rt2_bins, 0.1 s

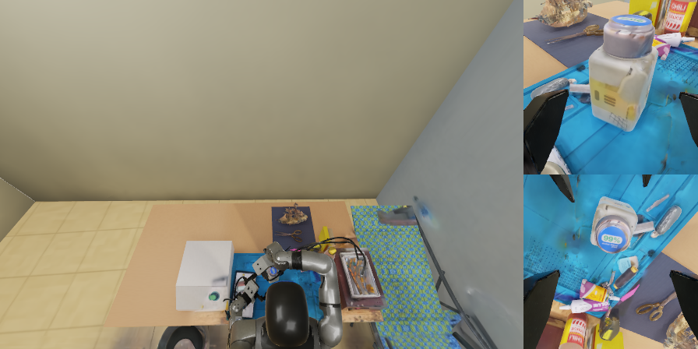R 247 25 176, 0 -2 -100, 85 53 -1, 81. L 212 67 70, 68 -71 -18, -72 -69 1, 81. Camera -54 64 1114, 66 2 -75, 1 -100 -1

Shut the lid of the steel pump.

0 128 128 128 128 128 128 0 127 129 129 129 127 130 0
